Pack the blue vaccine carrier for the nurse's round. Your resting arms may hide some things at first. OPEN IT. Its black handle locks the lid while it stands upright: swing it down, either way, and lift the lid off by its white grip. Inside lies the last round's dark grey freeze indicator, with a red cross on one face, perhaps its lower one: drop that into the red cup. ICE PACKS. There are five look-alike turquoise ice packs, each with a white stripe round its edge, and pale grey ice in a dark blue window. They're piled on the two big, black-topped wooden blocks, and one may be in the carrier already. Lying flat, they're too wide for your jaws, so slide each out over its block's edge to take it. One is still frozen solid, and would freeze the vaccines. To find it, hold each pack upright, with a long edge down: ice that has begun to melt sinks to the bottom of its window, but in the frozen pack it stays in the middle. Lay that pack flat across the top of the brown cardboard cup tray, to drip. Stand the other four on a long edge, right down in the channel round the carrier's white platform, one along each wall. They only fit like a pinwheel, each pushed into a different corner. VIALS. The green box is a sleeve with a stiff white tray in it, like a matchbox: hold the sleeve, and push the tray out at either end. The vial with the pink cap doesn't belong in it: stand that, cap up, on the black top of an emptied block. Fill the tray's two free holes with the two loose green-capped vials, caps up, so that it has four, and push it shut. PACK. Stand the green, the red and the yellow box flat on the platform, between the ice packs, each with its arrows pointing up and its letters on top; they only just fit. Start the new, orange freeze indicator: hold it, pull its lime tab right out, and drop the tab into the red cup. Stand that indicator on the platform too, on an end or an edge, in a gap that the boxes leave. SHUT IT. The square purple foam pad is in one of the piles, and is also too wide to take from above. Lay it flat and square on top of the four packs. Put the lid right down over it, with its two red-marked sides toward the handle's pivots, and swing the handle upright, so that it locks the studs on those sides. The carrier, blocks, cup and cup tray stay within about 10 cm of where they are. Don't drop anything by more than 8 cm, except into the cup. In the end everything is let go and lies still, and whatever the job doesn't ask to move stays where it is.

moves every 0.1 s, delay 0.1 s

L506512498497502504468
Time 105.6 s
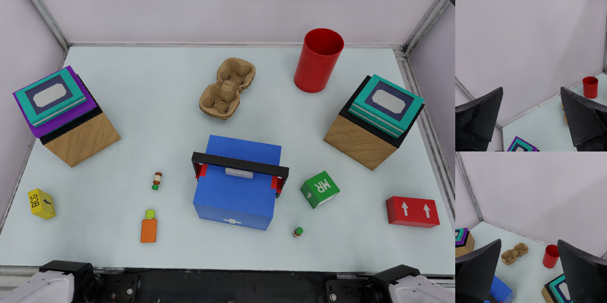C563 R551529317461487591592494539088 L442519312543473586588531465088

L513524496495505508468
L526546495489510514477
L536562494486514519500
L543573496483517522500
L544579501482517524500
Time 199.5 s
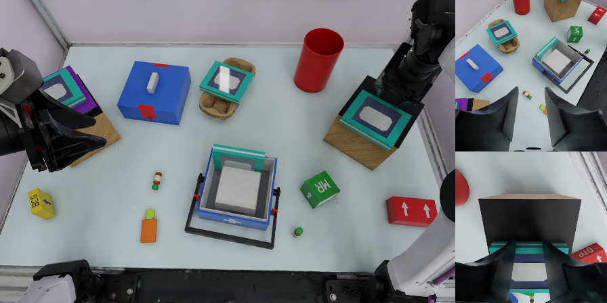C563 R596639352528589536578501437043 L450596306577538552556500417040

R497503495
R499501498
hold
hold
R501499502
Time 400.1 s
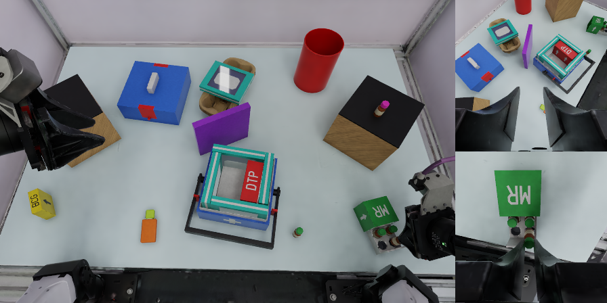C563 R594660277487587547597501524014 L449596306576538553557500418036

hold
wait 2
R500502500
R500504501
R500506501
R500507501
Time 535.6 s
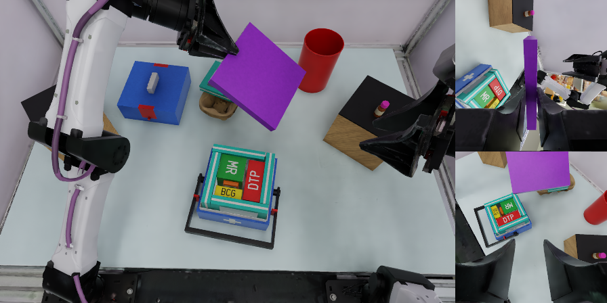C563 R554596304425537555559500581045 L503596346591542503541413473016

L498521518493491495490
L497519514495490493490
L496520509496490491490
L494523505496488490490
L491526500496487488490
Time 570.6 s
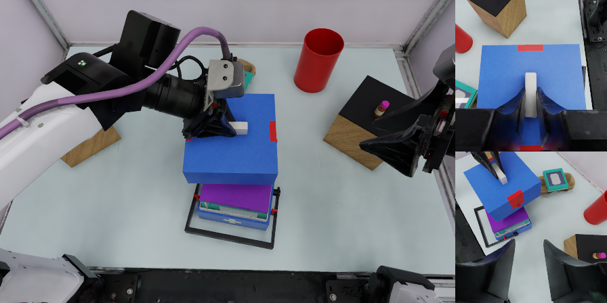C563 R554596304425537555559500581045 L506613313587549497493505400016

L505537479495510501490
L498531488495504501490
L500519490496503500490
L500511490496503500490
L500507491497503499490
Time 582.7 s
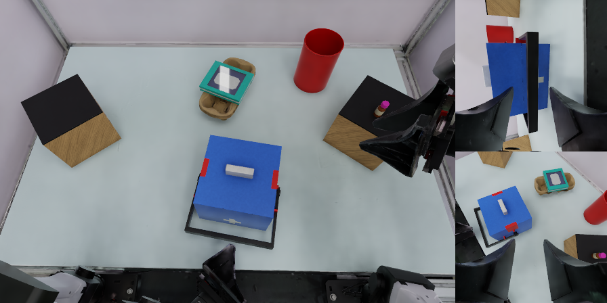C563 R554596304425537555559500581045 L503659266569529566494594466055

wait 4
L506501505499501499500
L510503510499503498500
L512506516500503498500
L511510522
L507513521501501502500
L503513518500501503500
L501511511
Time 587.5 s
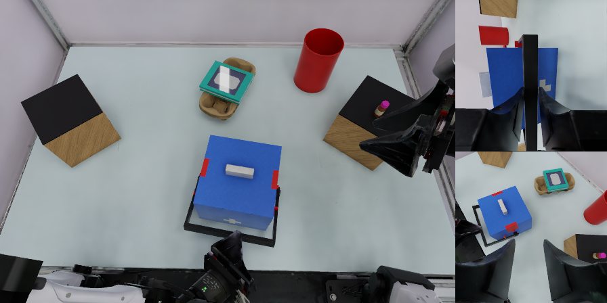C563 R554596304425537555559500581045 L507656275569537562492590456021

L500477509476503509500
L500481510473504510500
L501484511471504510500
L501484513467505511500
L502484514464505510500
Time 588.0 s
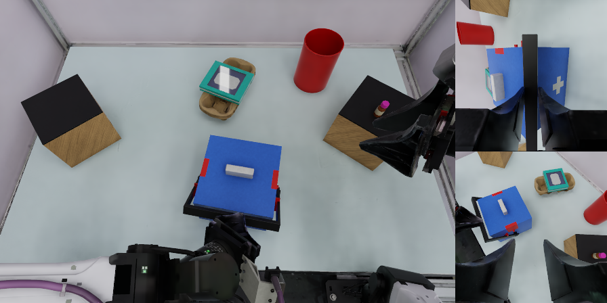C563 R554596304425537555559500581045 L508644281566557549487573433020

L502485516462506510504
L502487517461506510500
L502489519460505510500
L502490520460505509500
L503493522463504508500
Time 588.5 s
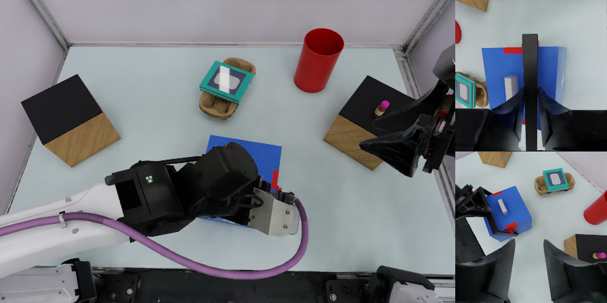C563 R554596304425537555559500581045 L510635293560577520483537409020

L503494523465504506500
L504497521474502504500
L504500518482501501500
L503501509489501500500
L502501505493501499500
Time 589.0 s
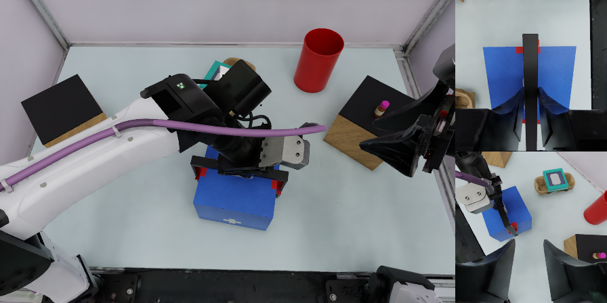C563 R554596304425537555559500581045 L512633303555584495482506402020

L502501504495501499500
L502502503496501499500
L502502503496501499500
L501501503496501499500
L501501503496501499500
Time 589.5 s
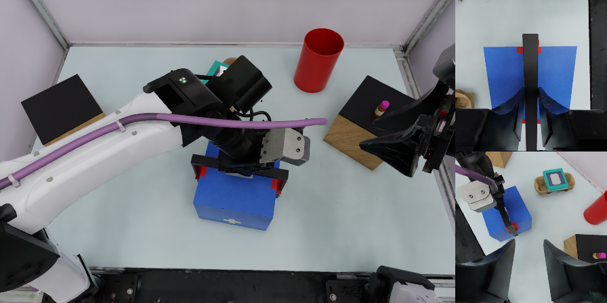C563 R554596304425537555559500581045 L512633304554584492482503402020

L501502502
hold
hold
hold
hold
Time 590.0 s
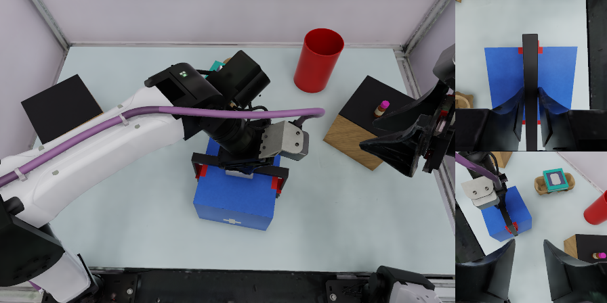C563 R554596304425537555559500581045 L513633305555583490481501402020

L501502499
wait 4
L501501499500500500540
L501501499500500500540
L500501499500500500533
L500501498500500500505
L499501498
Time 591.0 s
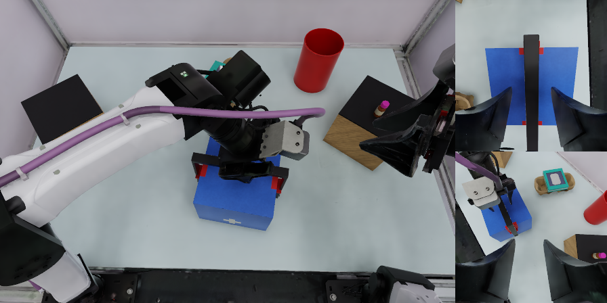C563 R554596304425537555559500581045 L513633305556583490481501402060

L499501498
L499501498
L499501498
L498501498
L498501498
L499498498
L500495499
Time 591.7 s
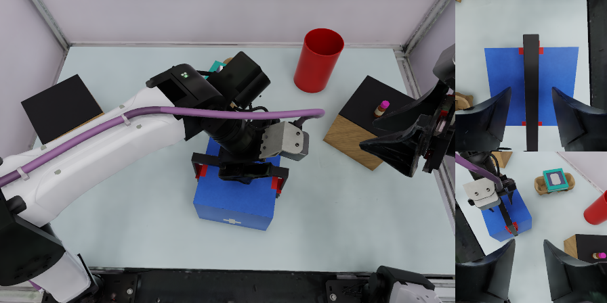C563 R554596304425537555559500581045 L513634305555583490481501402062

L498490499
L496487498499500501500
L494478498
L494469499
L495472500
L495479501500500500500
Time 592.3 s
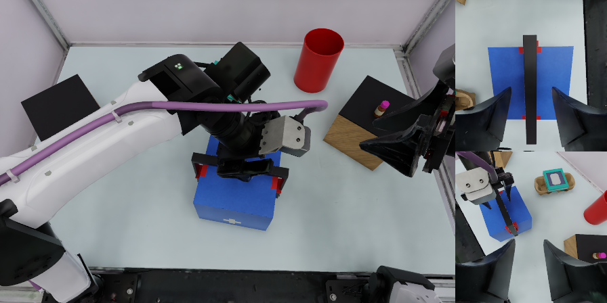C563 R554596304425537555559500581045 L512628305556582491481502402062

L495492500
L496498500
L498499500
L499498501
L499498501
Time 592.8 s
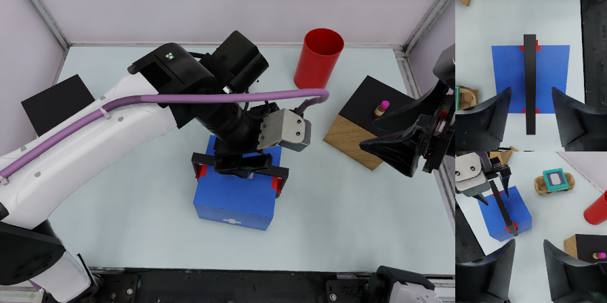C563 R554596304425537555559500581045 L511625305556582491482502402062

L499498502
L500498502
L500498501
hold
hold
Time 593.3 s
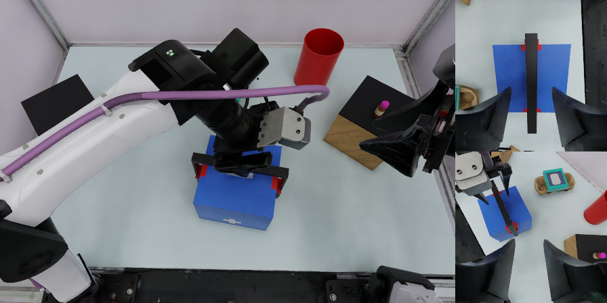C563 R554596304425537555559500581045 L511624305555583491481501402062

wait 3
L494491501501496495500
L487484502501492490500
L464474501502484484500
L445461499504478478500
L433452496506474474500
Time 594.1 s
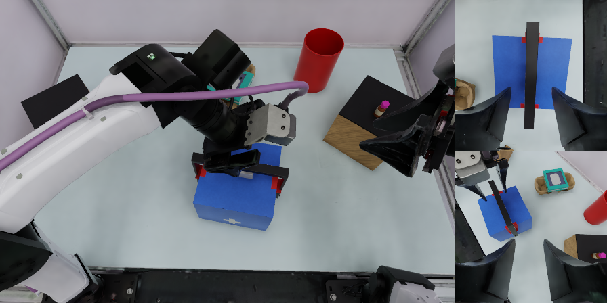C563 R554596304425537555559500581045 L504624306559580494489501401062

L431449496506473472500
L434456494504474473500
L435467492500476476500
L438472493500478477500
L439473493501479477500
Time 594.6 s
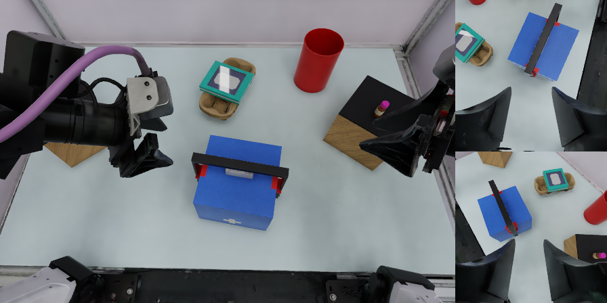C563 R554596304425537555559500581045 L473606305577558527528508404062

L448473494502482480500
L456473493503486483500
L473486496500491488500
L481496500498494492500
L494499499499499495500
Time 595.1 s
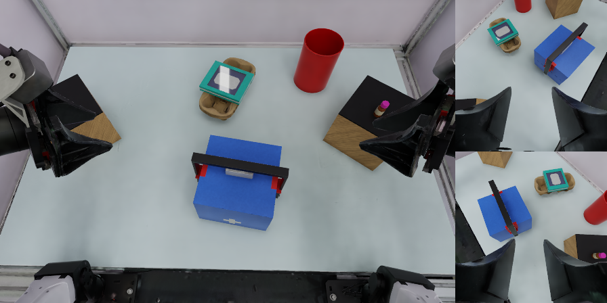C563 R554596304425537555559500581045 L450596306575540553556503417062

L500500498499501497500
L502501499
L503502499
L502502499
L502501499
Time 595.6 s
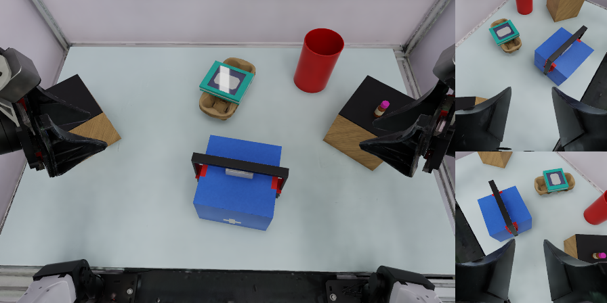C563 R554596304425537555559500581045 L449596306576538553557501418062

L502501499
L501502500
L501502500
L501502500
L500502500
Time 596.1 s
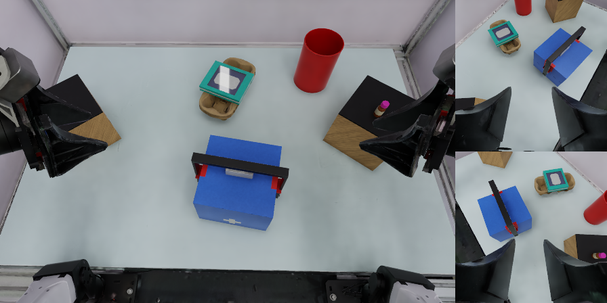C563 R554596304425537555559500581045 L449596306576537553557500418062

L500502500
L500502500
L500502500
hold
hold
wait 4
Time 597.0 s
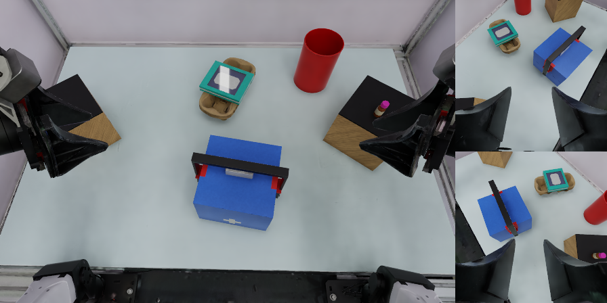C563 R554596304425537555559500581045 L449596306576538553557500418062

hold
hold
hold
hold
hold
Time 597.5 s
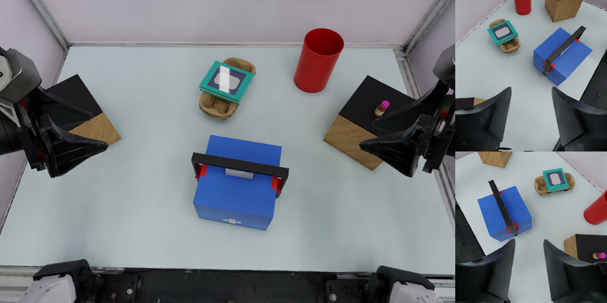C563 R554596304425537555559500581045 L449596306576538553557500418062

done
